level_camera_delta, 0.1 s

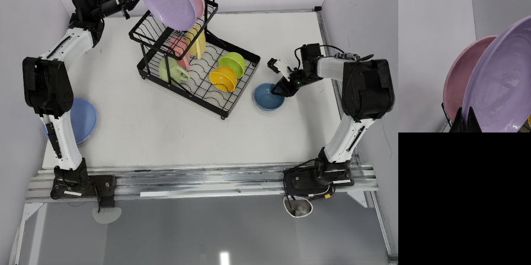R 282 971 601, -49 85 20, -61 -18 -77, 40. L -185 664 774, 87 -3 49, 49 17 -86, 6. Camera 1009, -1 92 40, 100 2 0

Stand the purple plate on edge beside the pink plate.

R500503504500502499484 L499514500500502502494
